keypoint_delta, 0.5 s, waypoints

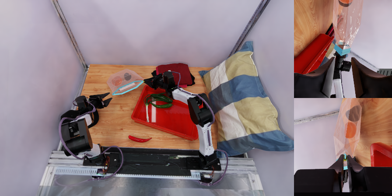R 1 852 673, -69 32 65, 18 95 -27, 6. L -244 849 542, 42 34 84, -27 -84 47, 35. Camera 995, 1 85 53, 100 -1 0

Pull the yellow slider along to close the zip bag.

R501499499502504501499492505 L474518508545435488555501464
